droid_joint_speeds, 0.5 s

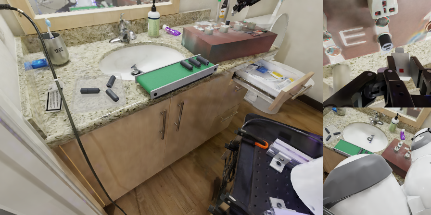R joints -105 35 47 -100 -4 150 -17, 662 381 178, 21 49 -85, -67 70 24, 23. Camera -309 314 354, 65 30 -70, 45 -89 4

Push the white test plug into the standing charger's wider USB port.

[-0.04, 0.10, 0.05, -0.04, -0.11, 0.21, -0.35, 1.00]
